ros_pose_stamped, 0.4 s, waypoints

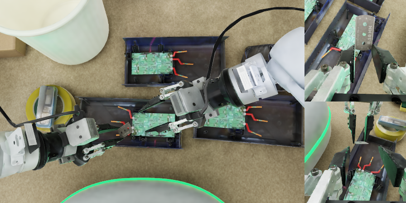R 362 34 185, -24 84 -49, 96 29 3, 39. L 335 103 134, 19 -65 -73, -93 -36 8, 22. Camera 301 1 713, 18 4 -98, 0 -100 -4
right_pose: {position: {x: 0.3615, y: 0.0343, z: 0.1852}, orientation: {x: -0.507, y: -0.698, z: -0.310, w: 0.399}}
right_gripper: {position: 0.0389}
left_pose: {position: {x: 0.3352, y: 0.1030, z: 0.1336}, orientation: {x: 0.776, y: -0.513, z: 0.279, w: 0.236}}
left_gripper: {position: 0.0222}

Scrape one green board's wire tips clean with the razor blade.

right_pose: {position: {x: 0.3540, y: 0.0408, z: 0.1753}, orientation: {x: -0.497, y: -0.707, z: -0.293, w: 0.409}}
right_gripper: {position: 0.0375}
left_pose: {position: {x: 0.3349, y: 0.0986, z: 0.1344}, orientation: {x: 0.756, y: -0.539, z: 0.286, w: 0.236}}
left_gripper: {position: 0.0000}
